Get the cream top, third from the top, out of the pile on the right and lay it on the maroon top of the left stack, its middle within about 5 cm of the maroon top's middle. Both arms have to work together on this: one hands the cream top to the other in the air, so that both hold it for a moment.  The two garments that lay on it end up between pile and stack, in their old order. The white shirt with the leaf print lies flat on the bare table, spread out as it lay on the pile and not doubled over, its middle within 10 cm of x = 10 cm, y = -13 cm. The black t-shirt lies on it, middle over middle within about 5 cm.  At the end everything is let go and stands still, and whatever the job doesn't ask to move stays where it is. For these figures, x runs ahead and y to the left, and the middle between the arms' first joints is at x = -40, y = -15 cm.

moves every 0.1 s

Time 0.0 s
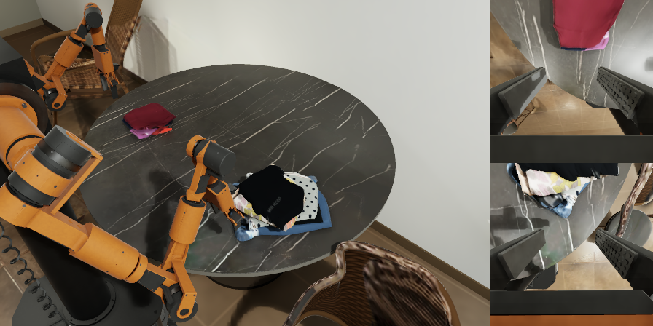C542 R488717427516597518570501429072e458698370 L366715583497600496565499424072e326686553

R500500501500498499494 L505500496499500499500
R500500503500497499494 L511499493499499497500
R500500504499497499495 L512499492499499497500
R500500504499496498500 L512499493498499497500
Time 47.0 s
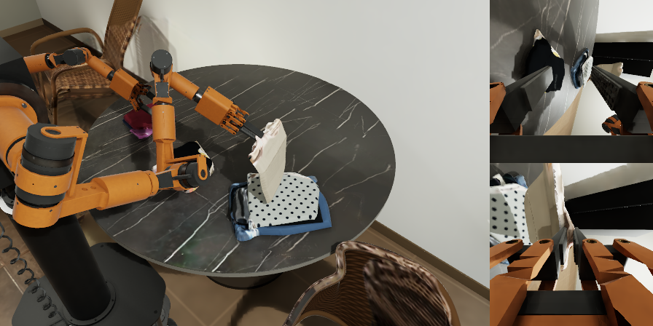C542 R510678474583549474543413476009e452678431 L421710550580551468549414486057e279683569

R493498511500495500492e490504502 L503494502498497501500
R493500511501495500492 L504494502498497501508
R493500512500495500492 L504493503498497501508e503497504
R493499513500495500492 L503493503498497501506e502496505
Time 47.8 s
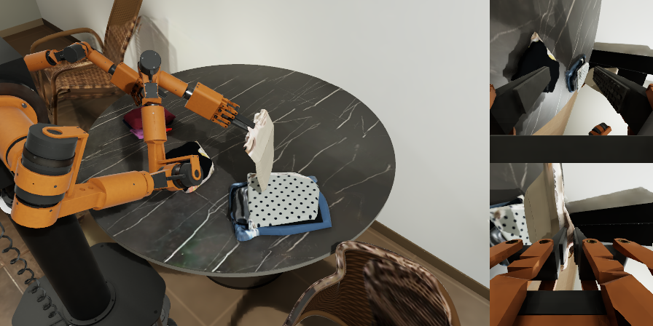C542 R504677485586549488547413483009e447679432 L424704553581552473553415498063e282683570

R494499511500495500492 L503494502498497501509
R493499512500494500492 L504493503498497501509
R492500512500495500492 L504493503498497501507
R493500512500495500492 L503494503498497501500
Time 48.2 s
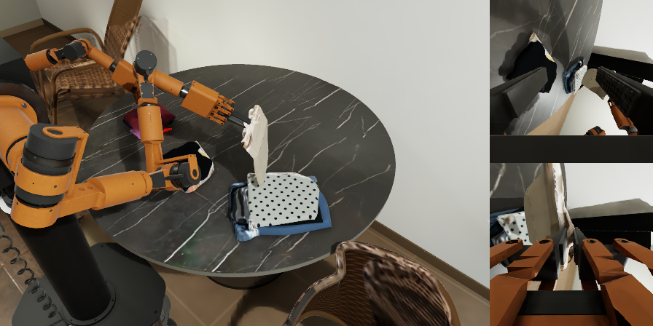C542 R501677490587549495548413487009e445680432 L426702554582552475555416503070e285683570

R493500513500494500492 L503493503498497501500
R493500512500495500492 L504493503498497501500e504496504
R493500511500495500492 L504494502e504496504
R493500511500495500492 L503494502499498501500
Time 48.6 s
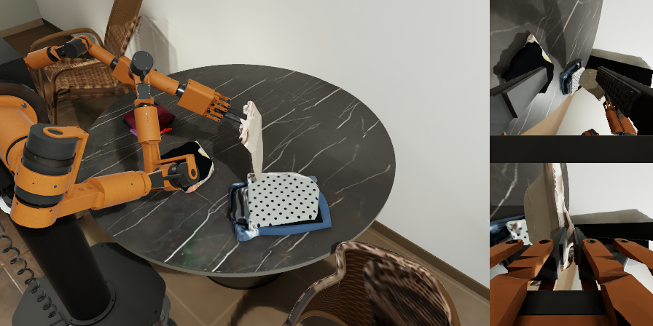C542 R498677495587549502549413491009e444680433 L427699555582553477556417508070e287682570

R493500512500495500492 L503493503497497501500
R493500513500495500492 L504493503498497501500
R492500512500495500492 L504494503498497501500
R492500512500494500492 L504494503498497501500
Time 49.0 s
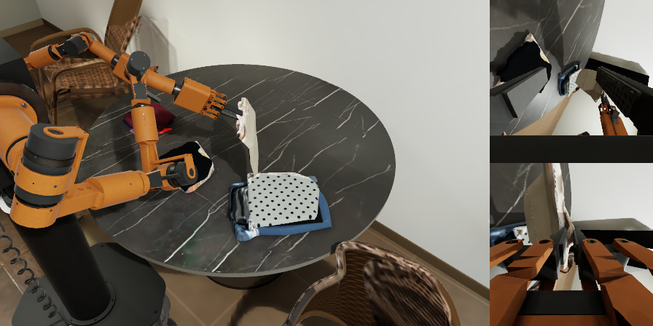C542 R495677499587549508550413494009e443680433 L429696556582553479556418513070e289682570

R493500512500494500492 L503494502498497501500
R493500511500495500492 L503493502498497501500
R493500511500495500492 L504494502498497501500
R493500512500495500492e503498501 L504493503498497501500e505495504
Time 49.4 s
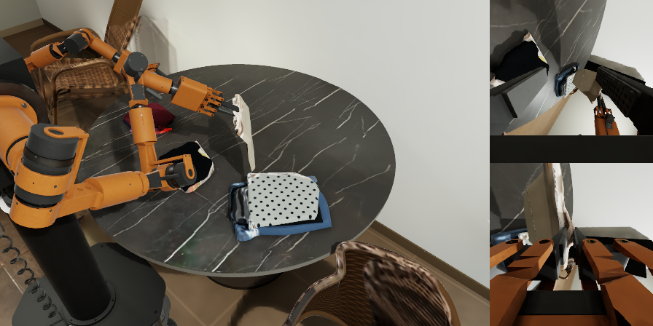C542 R492677504586549515550413498009e442681433 L430694557582554481557420518070e292682570

R493500512500495500492e504498501 L503493503498497501500e504495505
R493500512501495500492 L503493503498497501500
R492500512500495500492 L504494503498497501500
R492500512500494500492 L504493503498497501500
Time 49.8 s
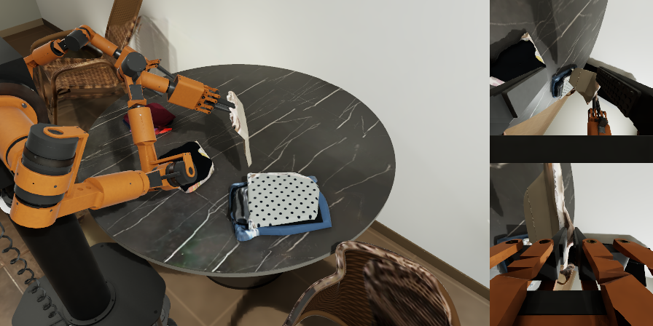C542 R489678509584549521550414502009e443680433 L432691559582555483557422524070e295681571

R494500511500495500492 L503494503498497501500
R494500511500495500492 L503494502498498501500
R492500512500495500492 L504493502498497501500
R492500512500495500492 L504493503498497501500
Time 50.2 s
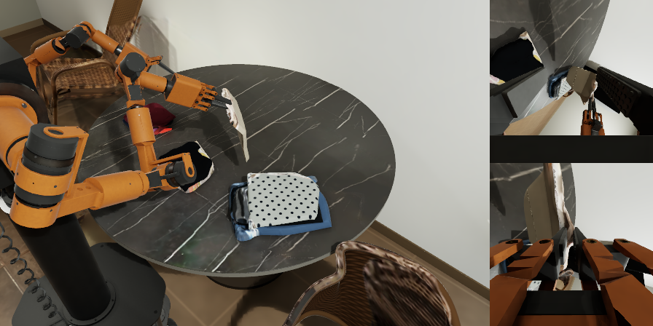C542 R486678514582549528550414506009e442681433 L433688560582556485558424529070e298680572

R492500512500495500492 L504493503498497501500
R493500512500495500492 L504493503498497501500
R492500512500494500492 L503493503498497501500e505494505
R493500511500495500492 L503494503498497501500e504494505
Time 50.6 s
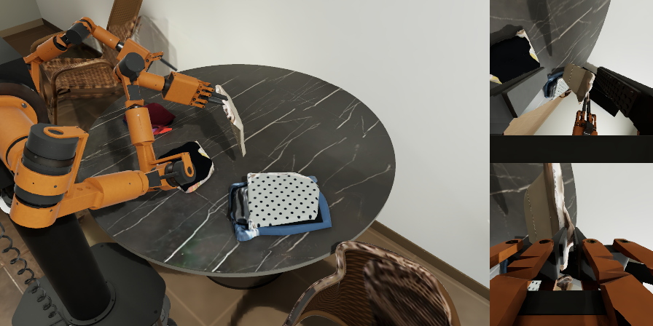C542 R482678520579549535549414510009e442681433 L435685561582556487557426535070e302679573

R494500510500496500492 L505492504499498501500
R493500511500495500492 L506489504498497501500
R493500511500495500492 L506488504498497501500
R493500511500495500492 L506489505499498501500
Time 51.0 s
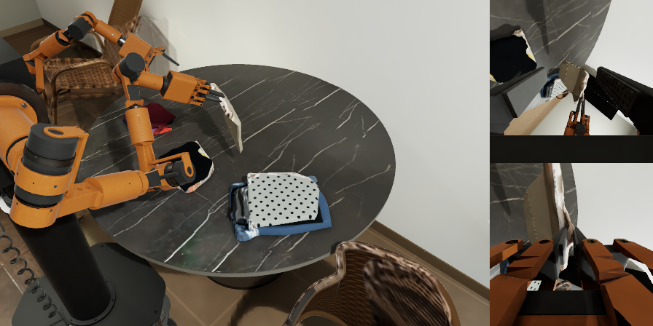C542 R479678525577550541548414514009e442681433 L437680563581558489557427539070e306676574

R493500511500495500492 L506488505498497501500
R493500510500495500492e505498501 L506487505498497501500
R493500511500495500492e505497501 L506488505498498500500
R494499509500496500492 L505491503498498500500
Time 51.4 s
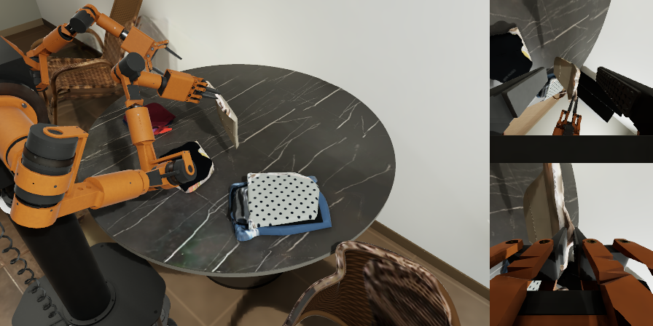C542 R476678529573550547547414518009e443680433 L440676565581558490556429543070e310673575

R494500509500496500492 L502496501
R492500511500495500492
R492500512500495500492
R492499512501495500492
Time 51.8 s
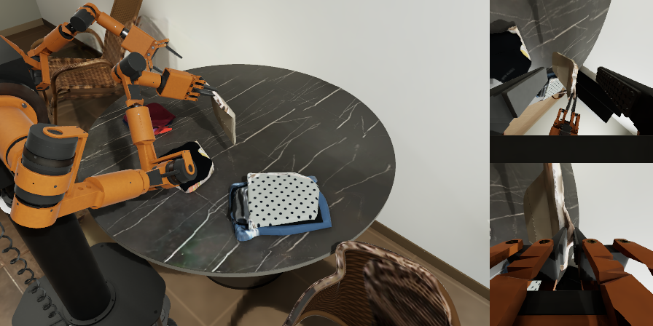C542 R473678534570550552546414521009e443680434 L440675565581558491556430544070e311673576

R492499512500495500492
R493500511500495500492
R493500511500495500492
R496500506 Le498496504
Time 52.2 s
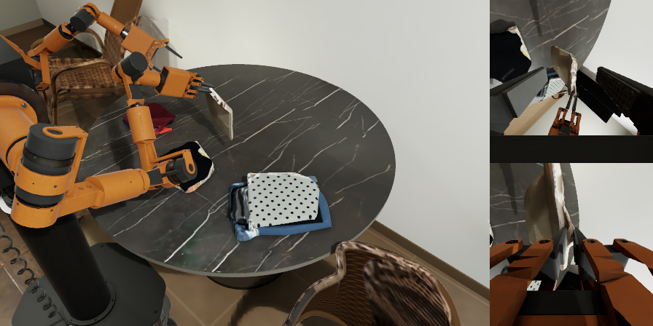C542 R470678538566550556545414524009e443679434 L440675565581558491556430544070e311673576

R496500505500498500492 Le498495505
R495499507500497500492
R495499508500497500492
R495500507500497500492
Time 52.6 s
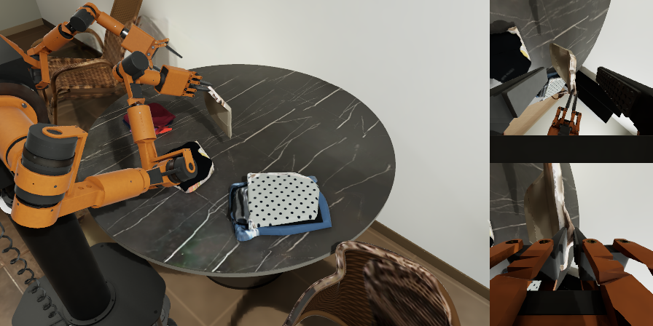C542 R469678541564550558544414526009e443679434 L440675566581558491556430544070e310672576

R496500506500497500492
R496499506
R496499505501498500492
R497500505
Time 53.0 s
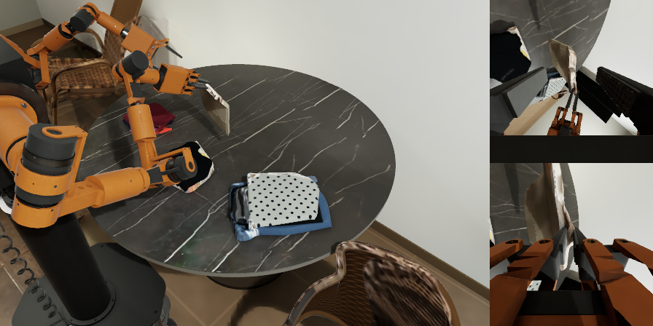C542 R466677544562549562542414527009e443679435 L440675566581558491556430544070e310672577

R498500504500498500492
R497500504
R497500503500498500492 Le498495504
R498499503 Le498495505
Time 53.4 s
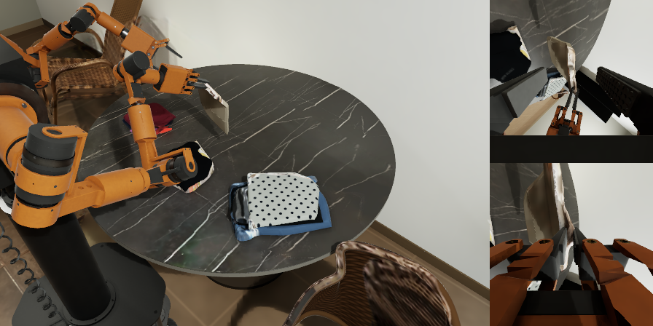C542 R465678545560550563542414528009e443679435 L440675565581558491556430544070e310671577

R498500503
R498500503500499500492
R499499503
R499500502
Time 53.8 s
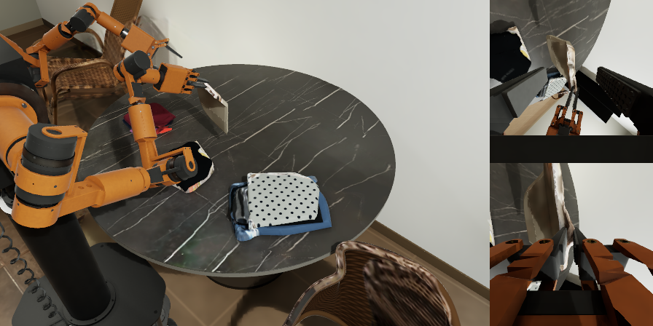C542 R465678546559550563542414529009e443678435 L440675566581558491556430544070e309671578

R498500502500499500492
R498499502
R499499502
R499500502500499500492
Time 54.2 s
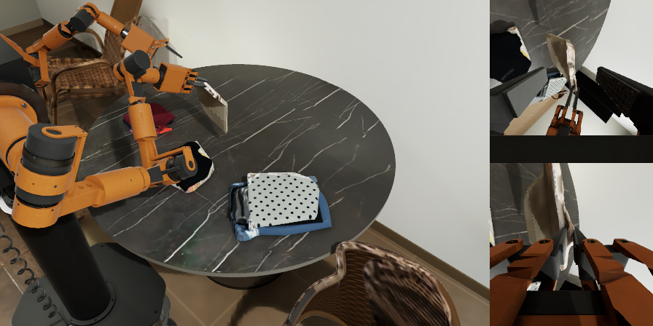C542 R464678547559550564541414529009e443678435 L440675566581558491556430544070e309670578

R498500502 Le498495504
R499500502500499500492 Le498495505
R499500502
R498499502500499500492e495502500
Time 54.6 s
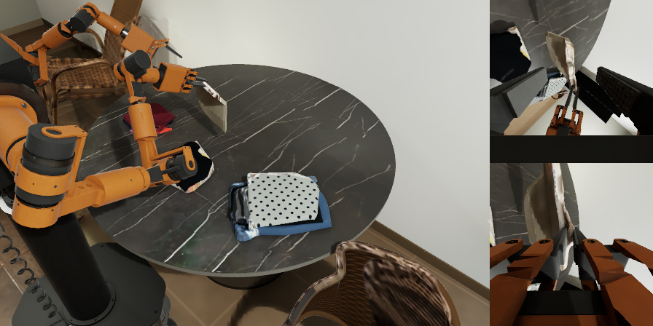C542 R464678548558550565541414530009e443678435 L440675566581558491556430544070e309670579

R499499502e495502499
R499500501
hold
hold
hold
